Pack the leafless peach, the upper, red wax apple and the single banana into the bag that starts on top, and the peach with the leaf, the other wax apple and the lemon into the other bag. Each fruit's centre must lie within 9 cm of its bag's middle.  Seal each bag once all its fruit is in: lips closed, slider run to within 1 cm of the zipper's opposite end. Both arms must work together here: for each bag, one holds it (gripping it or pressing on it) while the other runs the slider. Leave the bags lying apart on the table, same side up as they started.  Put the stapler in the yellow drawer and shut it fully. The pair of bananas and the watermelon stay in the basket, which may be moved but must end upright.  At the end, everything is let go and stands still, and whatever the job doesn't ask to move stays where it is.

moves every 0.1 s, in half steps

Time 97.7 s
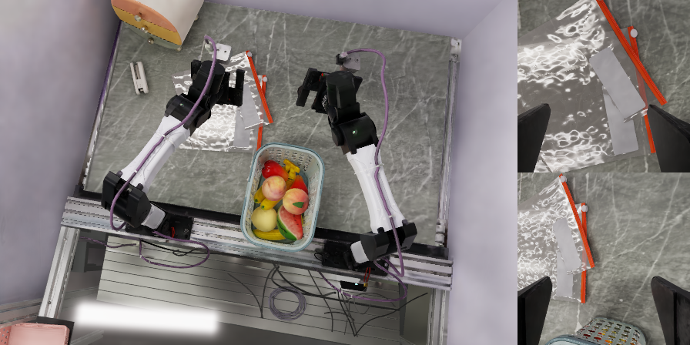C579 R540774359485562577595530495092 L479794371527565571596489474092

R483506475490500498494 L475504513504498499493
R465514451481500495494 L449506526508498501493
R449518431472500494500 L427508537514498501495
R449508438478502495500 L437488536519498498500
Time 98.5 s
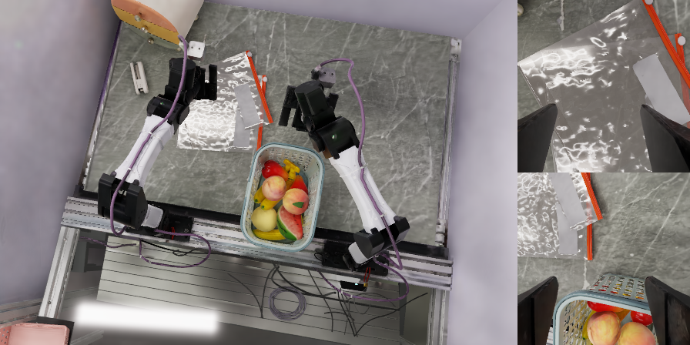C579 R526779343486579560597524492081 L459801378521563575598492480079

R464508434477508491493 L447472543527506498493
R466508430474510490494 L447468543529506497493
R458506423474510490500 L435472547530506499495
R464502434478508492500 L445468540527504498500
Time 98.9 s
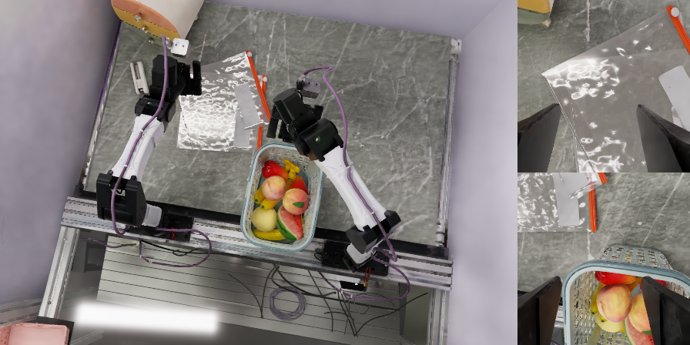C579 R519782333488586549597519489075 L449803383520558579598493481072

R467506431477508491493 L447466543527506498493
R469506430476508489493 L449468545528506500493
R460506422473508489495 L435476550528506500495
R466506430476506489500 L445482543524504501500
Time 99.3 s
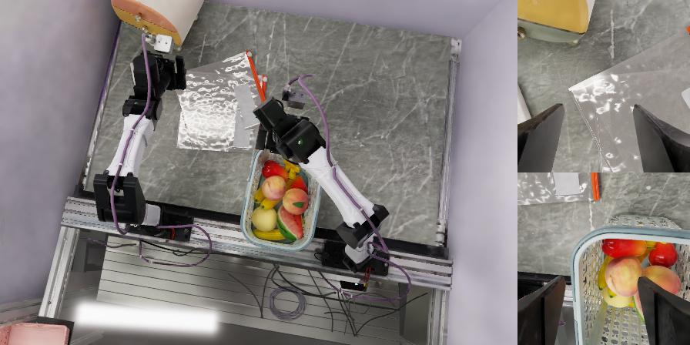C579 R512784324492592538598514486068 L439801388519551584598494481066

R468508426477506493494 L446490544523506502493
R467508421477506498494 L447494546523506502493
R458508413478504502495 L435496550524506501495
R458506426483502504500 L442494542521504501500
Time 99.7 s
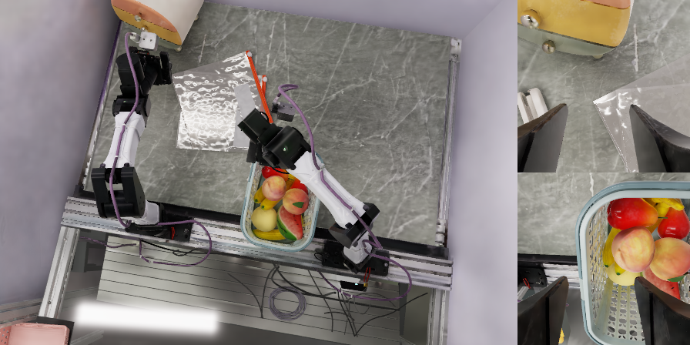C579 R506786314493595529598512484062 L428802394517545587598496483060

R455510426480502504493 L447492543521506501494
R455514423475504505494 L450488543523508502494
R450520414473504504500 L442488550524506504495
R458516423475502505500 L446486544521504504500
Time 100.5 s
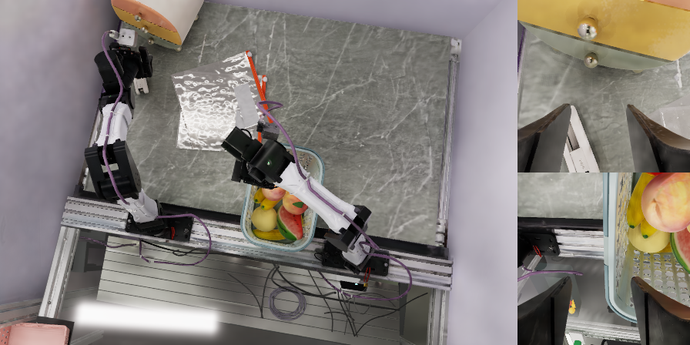C579 R496788301487598516597516481056 L413810403517539590599496483054

R503506485495500494500 L484462550522506505500
R505506483495500494500 L492460548521506504500
R504504486 L498462548519506505500
R502500490 L500468544517504505500
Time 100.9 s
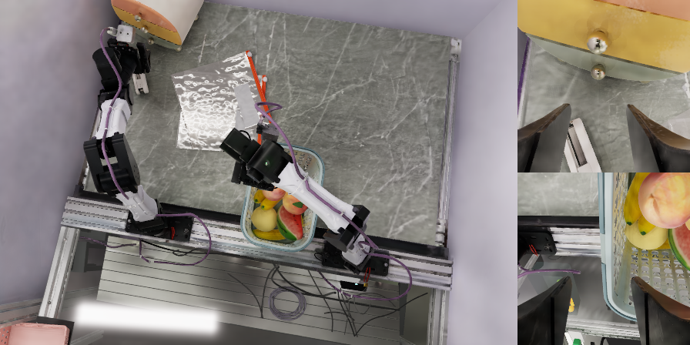C579 R496789300489598514597513480056 L412811407517536592598497483054

R501498494 L502470540514504504500
R500498497 L500468538514504504500
R498496501 L500468538514502504500
R497494503 L502470537514502504500
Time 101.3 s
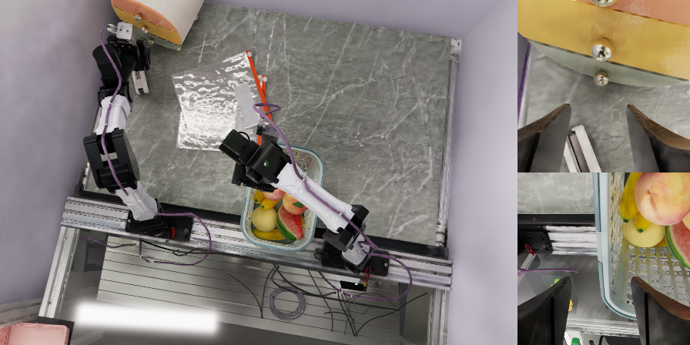C579 R497789299491599513597512480056 L411812410517536592598497483054

R498494504 L502470532514502504500
R498494504 L503468529514502504500
R500494503 L502464524514502504500
R500496503 L502462524514502504500
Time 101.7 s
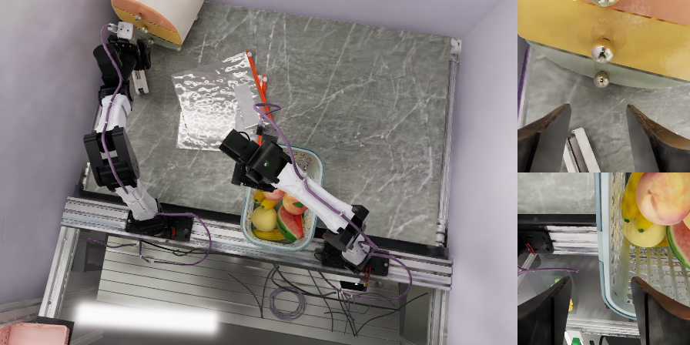C579 R496789299490599513597512480056 L412812411517536592598497483054

L502462524514502504500
L502462524514502504500
L501466520513502503500
L502480512508502504500
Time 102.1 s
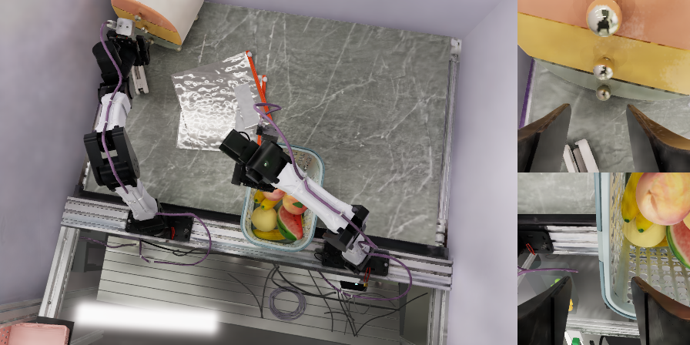C579 R496789299490599513597512480056 L412808413517531593598499482054

L501494504
hold
hold
hold
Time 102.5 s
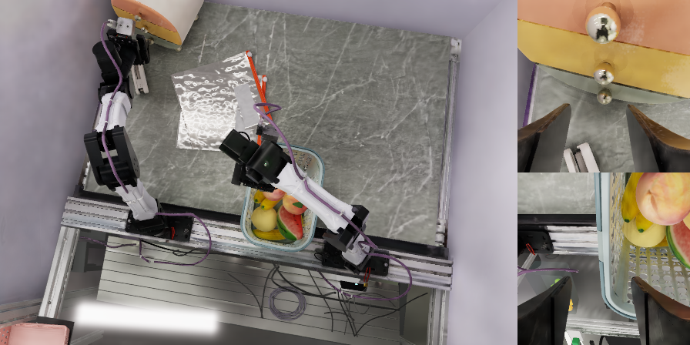C579 R496789299490599513597512480056 L412808414518531594598500482054

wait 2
R496522498498500494500 L506506513
R494544492493498488500 L510510525499502498500
R494546492491498486500 L510510525
R495562491489498480500 L510512528499504498500
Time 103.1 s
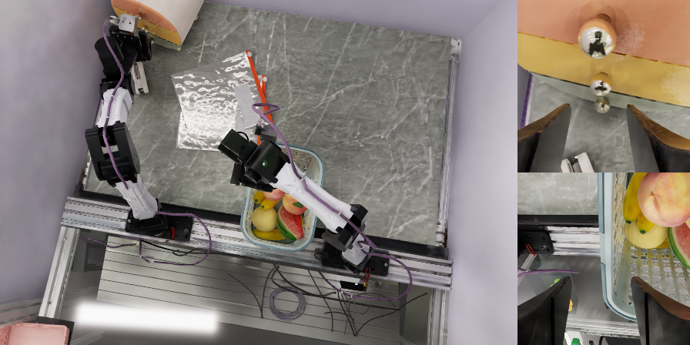C579 R495790299491599513597511481056 L413809417519531593598500480054

R497570490488498479500 L507512528
R501560489489500480500 L506506523
R502556490490500482500 L511510522
R504548492493500485500 L511510520499504498500
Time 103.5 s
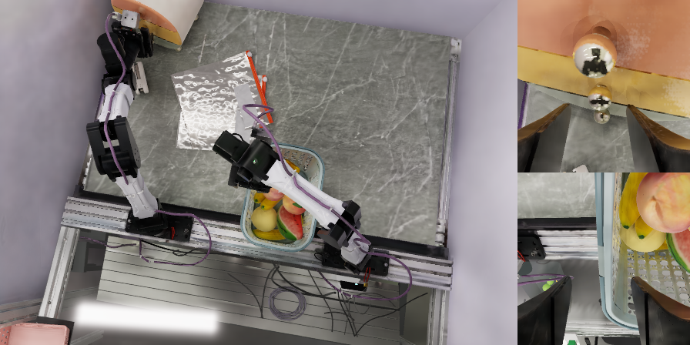C579 R495796299496599509598506481056 L414810421520530593598500479054

R505548493493500485500 L509506524
R505546493494500487500 L505506516
R505544493494500487500 L505506506
R505546493496502488500 L504504502
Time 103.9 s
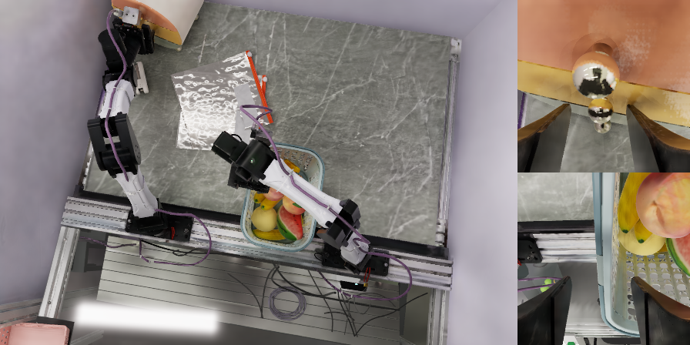C579 R495799299497600508598504481056 L414811424521530593598500478054

R505546493496500488500 L504504502
R505546493497500490500 L504504502
R505538493498500491500 L504504502
R505532493498500491491 L504504502499502498491
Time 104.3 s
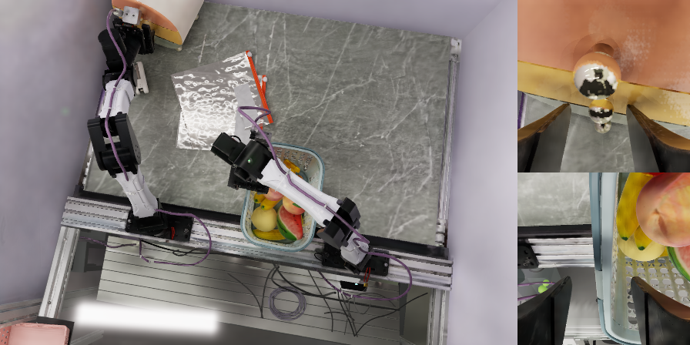C579 R495803299499600507598502481055 L415811424521530593598500478053

R505522493499500493491 L503502500499500498491
R506518492499500493482 L503502500499500498482
R508518491498502491482 L500498500500500500482
R511516491498502491482 L499498498500500500482
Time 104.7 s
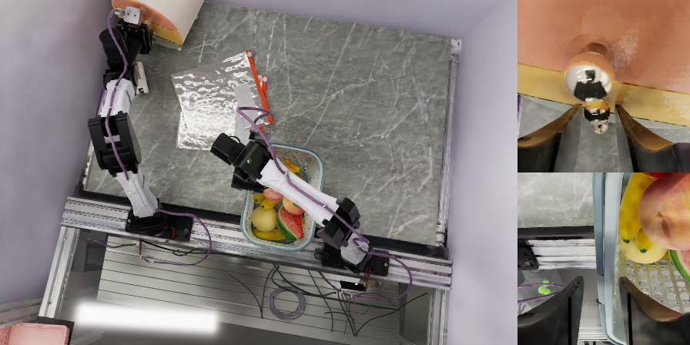C579 R494804298499600507598502481032 L416811424522531593597500477030

R509512492498502491482 L496496498500498500482
R507510496499502493482 L494498499500498500483
R504506499499500496485 L496498498500498500485
R502506499499500498488 L496498498500500500486
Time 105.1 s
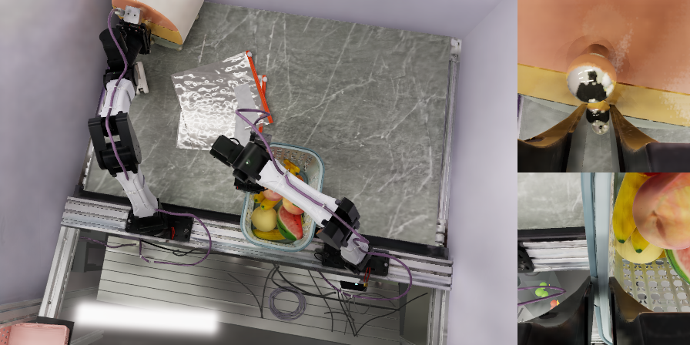C579 R495805298501600507598500481015 L415811424522531593597500477021

R500506500499500498489 L496498498500500500491
R500506500499500498494 L496498498500500500491
R502504499499500498494 L497498497500500500491
R500504500499500498494
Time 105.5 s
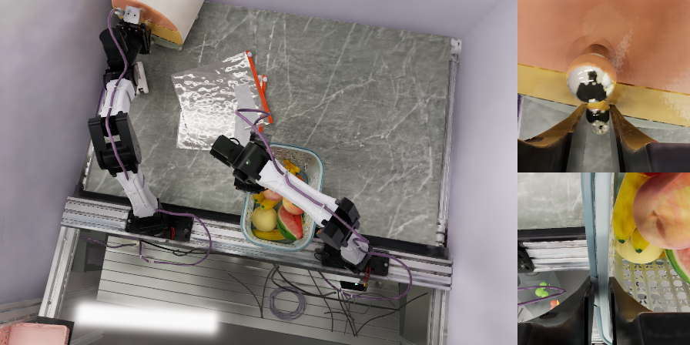C579 R495805298502600507598500481014 L415811424522531593597500477021

R500504500
R500504500
R500504500
R500504500
R500504500
R500504500
R500504500
R500504500
R500504500
R500504500
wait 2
R516504510 L491500476
R533504522 L480502454
R549504532 L472504435
R562504538 L469504427
R576504546 L470504429
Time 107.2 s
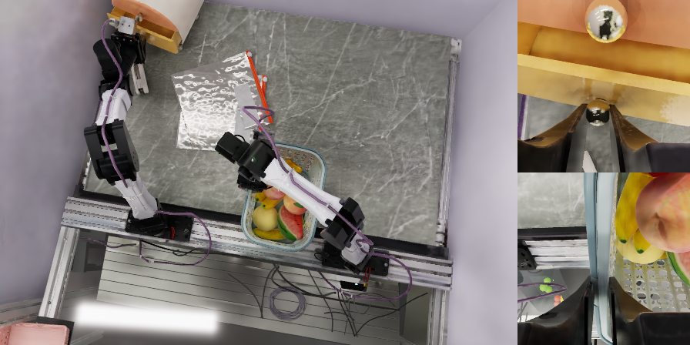C579 R497805299498600505598503480015 L412811415521531593597500477021

R586504551504500492490 L469504430
R594504552505496491490 L467504428
R600502556506494488490 L467506428
R611502560507494486490 L467506428
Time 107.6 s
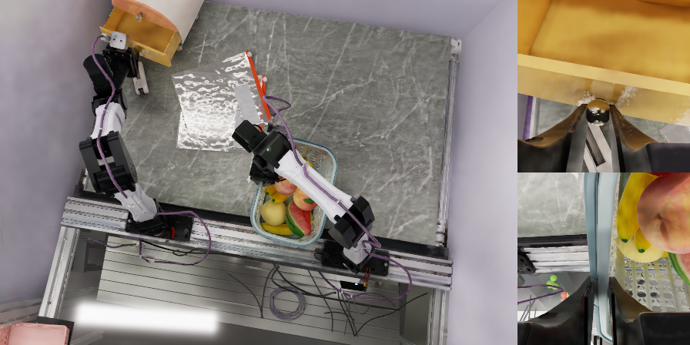C579 R505805304496600503597505476015 L407811404521531593597500477021

R619502563509494485490 L467506431
R603502550510492487490 L476506452
R609502551511492486490 L486506473
R610502550511492486490 L494506489
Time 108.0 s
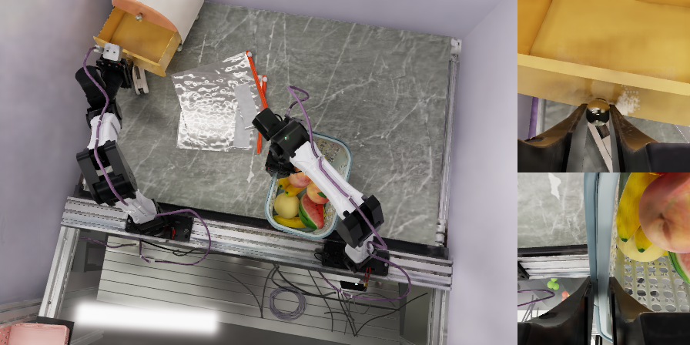C579 R515805309495600502596505474015 L403811397522531593597500477021

R600502547511492486490 L498506494
R610502550510494484490 L498506494500500500529
R616500547510494484490 L498506494499500498529
R607500539510494484490 L498504494500500500524
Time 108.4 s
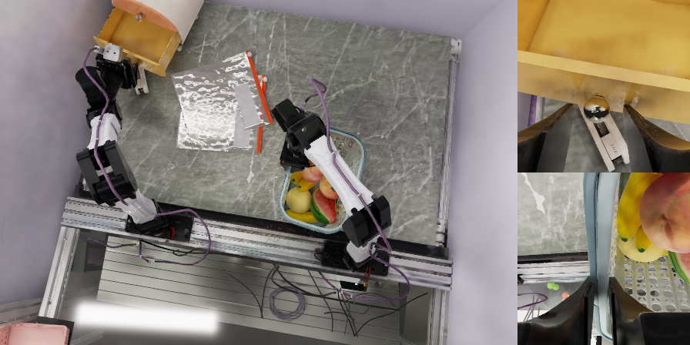C579 R525805314495600501596505472015 L404812397523531592597499476049

R618500540510494484490 L496502498
R621500538512494483490 L496500498
R613500534510494484490 L496496501
R620500533510494484490 L498496501
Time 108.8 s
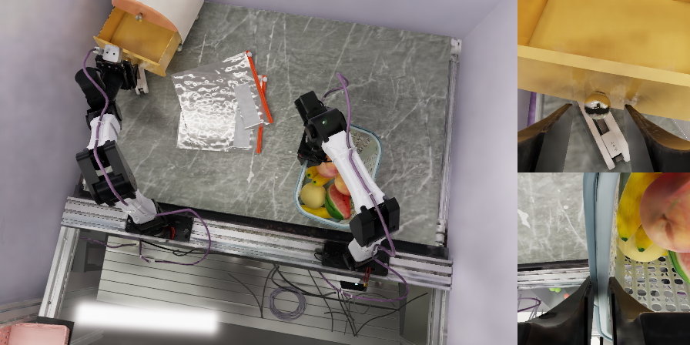C579 R536805318495600502595505470015 L403812397523531592597499477049

R623500531510494484490
R611500525510494484490
R620500523510494484490 L494500479
R623500521510494484490 L490500459
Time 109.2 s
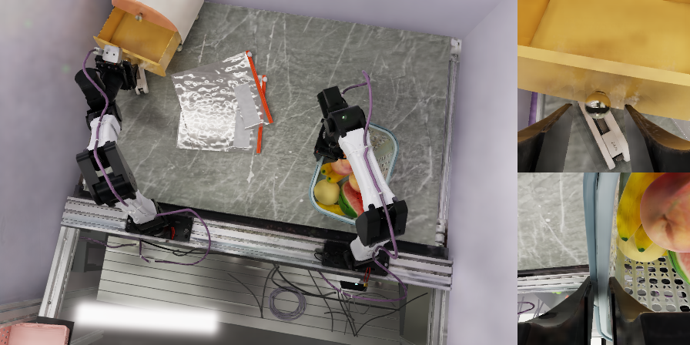C579 R548805320495600502594505467015 L403812395522531593597499477049

R613500519510494484490 L488500453
R618500518509494482490 L492500452498494501500
R609500514509492482490 L501506458498490501500
R605500512509492482490 L506516457497488500500
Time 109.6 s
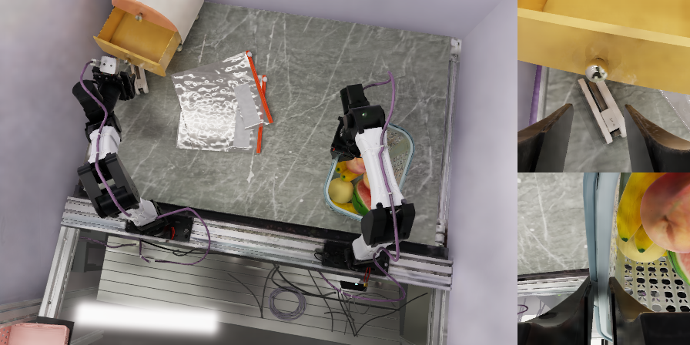C579 R559805321495600502594505465015 L402812387520530593598499480049

R591500511509492482490 L500514472497488500500
R583500510509492482490 L499510480497484500510
R577500509507492484490 L499512486497480500510
R576500508507494484490 L502516483496478498507
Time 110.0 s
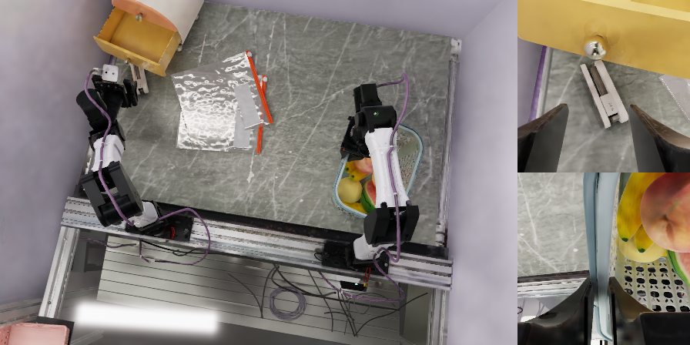C579 R565805322496600502593505465015 L402813382513531594599501486059

R573500507507494484490 L503512487497480497500
R570500507507494484490 L504510492497482497500
R565500507507494484490 L502510493497482497500
R565500507509494485490 L504512492497482497500
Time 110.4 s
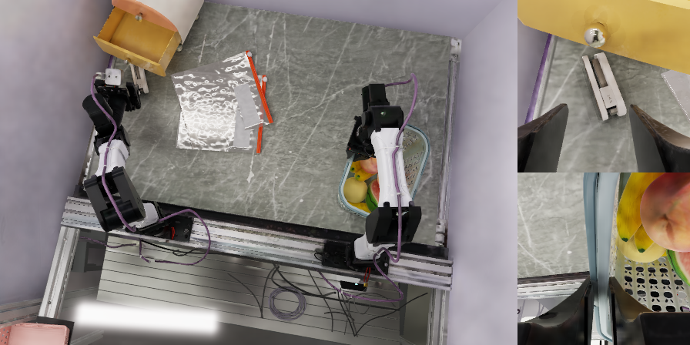C579 R568805322496600502593505464015 L403814380507532595600501493059

R565500507509494485490 L504512492497482497500
R562500506509494485490 L503510495497486497500
R555498507509494485490 L499506498497490497500
R548498508509494485490 L498504501499492498500
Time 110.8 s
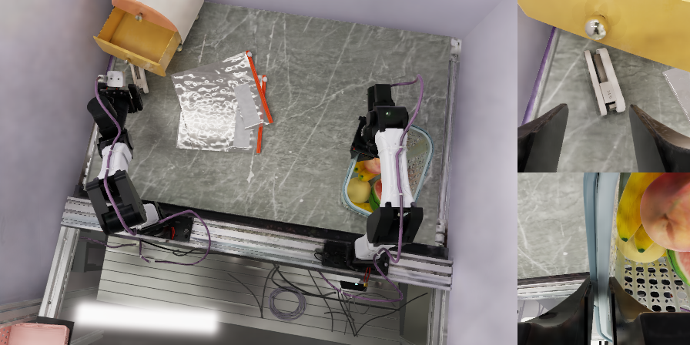C579 R571805322496600503593505464015 L403815378502532595600501497059

R545498507507494484490 L500506503497494497500
R545500507507494484490 L503506503497496497500
R545500507509494485490 L503506503
R545500507509494485490 L503506503
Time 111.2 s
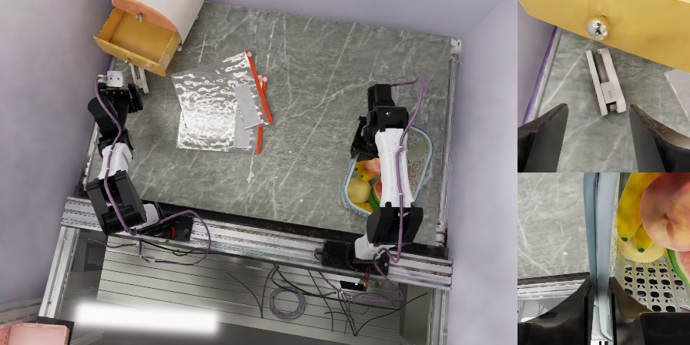C579 R571805322496600503593505464015 L403815379501532595600500499059

R545500507509494485490 L503506503
R545498507507494484490 L500506503
R545498507507494484490 L500506503
R545498507509494485490 L498506501
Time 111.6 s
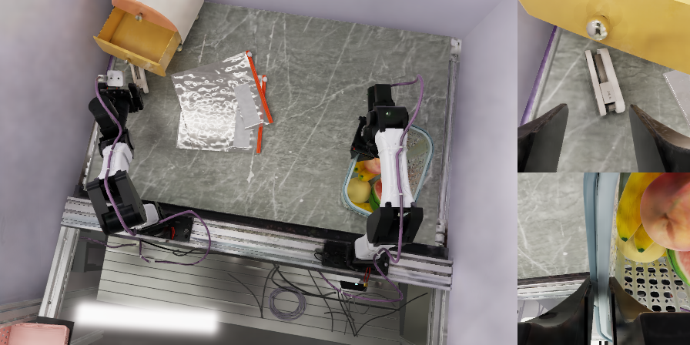C579 R571805322496600503593505464015 L403815379501532595600500499059

R545498507509494485490 L498506501
R545498507507494484490 L498506501
R545500507507494484490 L498504501
R545498507509494485490
R545500507509494485490
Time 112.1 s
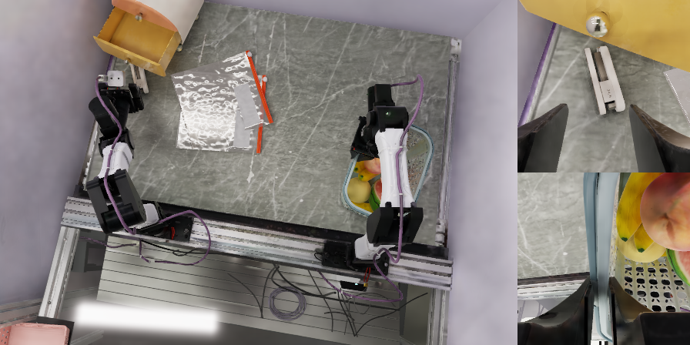C579 R571805322496600503593505464015 L403816379501533594600499499059

R545498507507494484490
R500500500500500500490 L500500500
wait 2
R506500501
R526500500 L512522498500484500506
R546500499502500496490 L525546495499470498506
R564500497503500495490 L532566498499462498508
R580500497504500492490 L522576498497456500505
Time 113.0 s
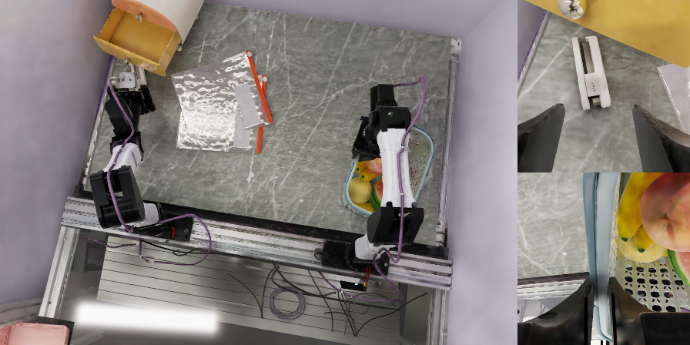C579 R573805322495600503592506462015 L410823379494536593600499506066

R593500497504498489490 L493560511503460500500
R593498497506494488490 L479544522507466502500
R596498497506492485490 L471532531508476501500
R600498499507490484490 L475528536510484502500
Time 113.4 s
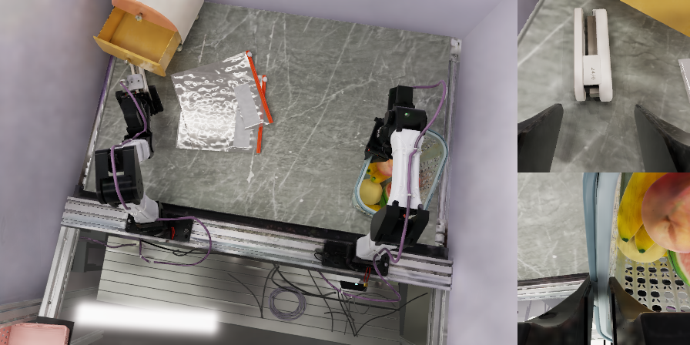C579 R581805321494600503591506460015 L409835380482540590598501519068

R604498501508490481490 L481514544511490501500
R605498502508490481490 L485500548514494501500
R586498504508490481490 L488484539516496500500
R569498508508490481490 L490476526514496501500
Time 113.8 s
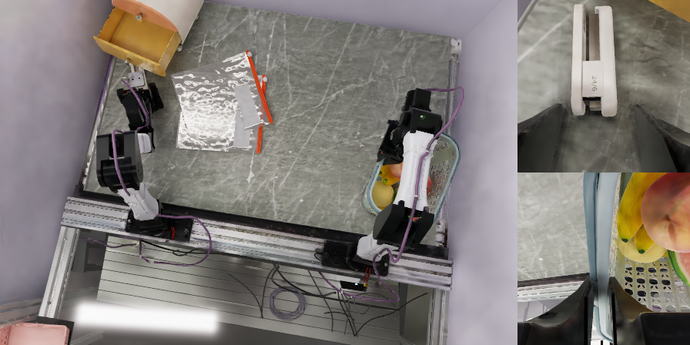C579 R589805319495600503591506460015 L408840385480539590598501521068

R554498513508490481536 L493474516511496501500
R548496515509490482536 L496476514511496501500
R545496515507492484531 L494480512508496501500
R528486508511494491500 L493480511508496501500
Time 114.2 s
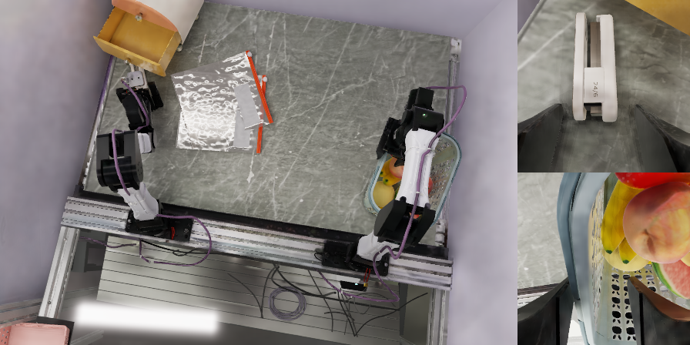C579 R594808320502600502593499463050 L407838386479537591598500522068

R515482506509496495500 L495484509506498501500
R505482503509498498500 L497488505
R503482503509500498500 L497494503
R503482503507500499500
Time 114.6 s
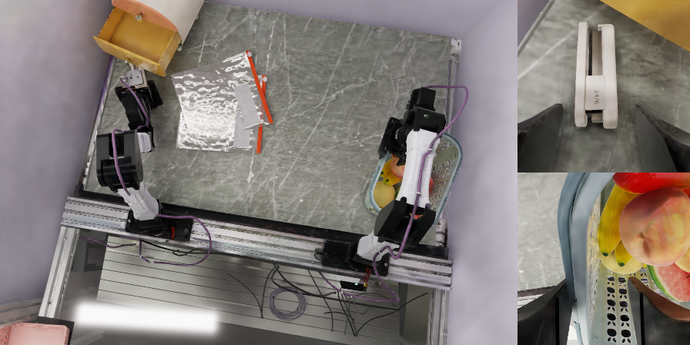C579 R596807321503600504593499464050 L407837387479535591597500522068

R501482502507500499500
R497486500
R497490500
R490464500
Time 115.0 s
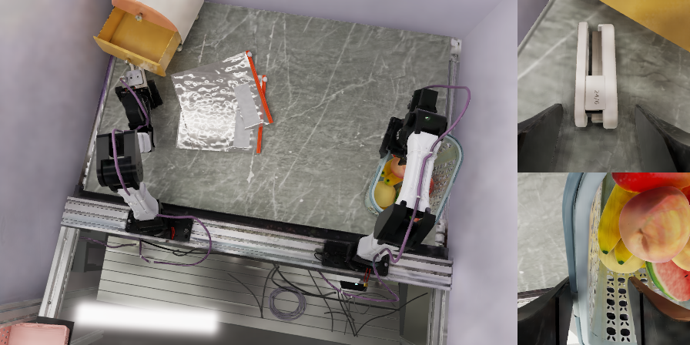C579 R596805321503600506593499464050 L407837387479535591597500522068

R484438503
R484416500506498501500
R487418490506498501500
R491436476511490501511
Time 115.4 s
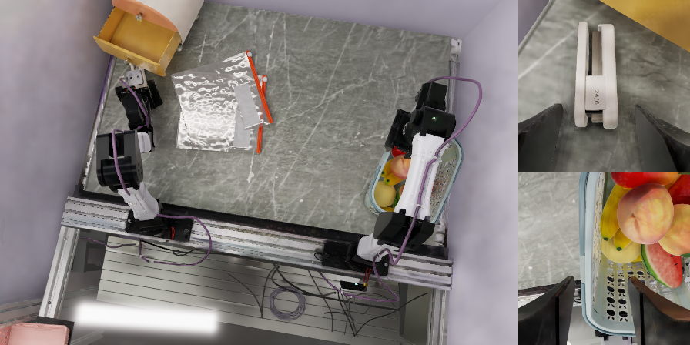C579 R597792323506599514594500465052 L407837387479535591597500522068

R498444468522484498510
R513444466539476494518
R523448468552470494511
R529458476558464492519
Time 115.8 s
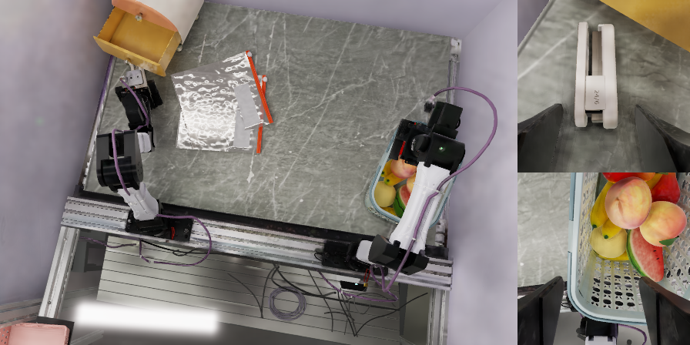C579 R600781314510593534596500472072 L407837387479535591597500522068

R532464492562458491511
R531466506565454491518
R531464513566450490511
R519476526549458494508
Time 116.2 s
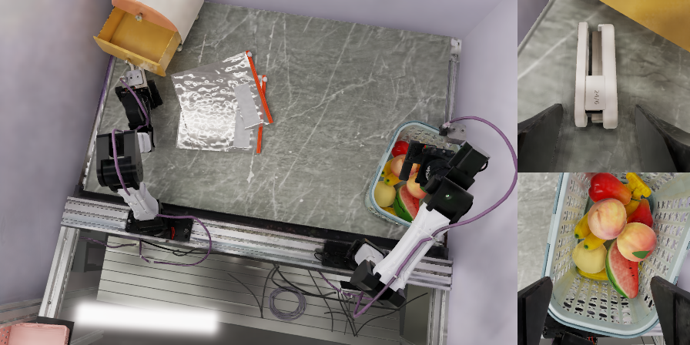C579 R607774307511578561599499483091 L407837387479535591597500522068

R503490539532464498500
R491504546517472502500
R489516540509480508500
R492520535505486509500
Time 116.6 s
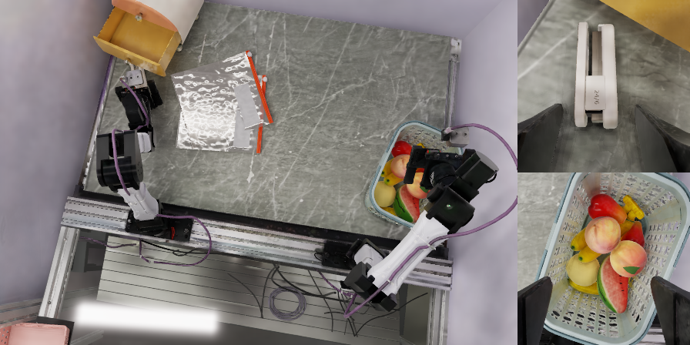C579 R607771309508572569600496492091 L407837387479535591597500522068

R493520529503488510500
R495518525502490509500
R497512518502494506500
R496506511
